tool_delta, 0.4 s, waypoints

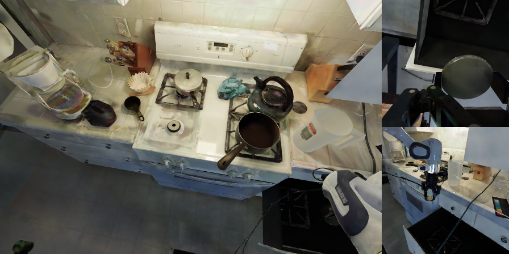R 562 783 15, 2 97 -23, 100 -1 5, 66. Camera 804, 0 89 47, 100 0 0

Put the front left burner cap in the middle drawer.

R490549668510501510460
